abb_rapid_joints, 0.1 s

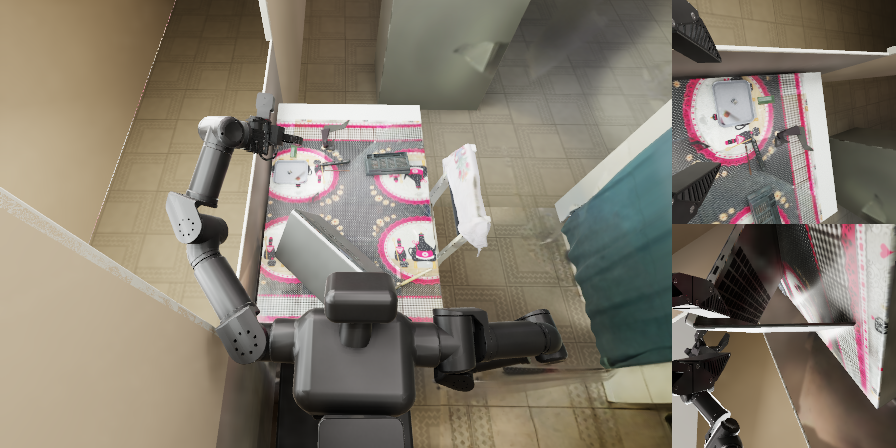R joints -18 -75 110 -130 151 54 29, 175 -56 165, 68 73 1, -63 58 51, 44. L joints -106 36 -72 -55 118 76 40, 673 232 346, 56 -10 -83, -17 -99 0, 108. Camera -130 46 1295, 45 0 -89, 1 -100 1
T_ROB_R: MoveAbsJ [-17.5,-75.4,109.5,-130.5,150.8,53.8,29.4], vmax, fine, tool0;
T_ROB_R: g_MoveTo 44.2;
T_ROB_L: MoveAbsJ [-105.5,36.0,-72.2,-54.9,118.2,76.4,40.1], vmax, fine, tool0;
T_ROB_L: g_MoveTo 107.8;

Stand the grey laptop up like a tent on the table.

Stop;
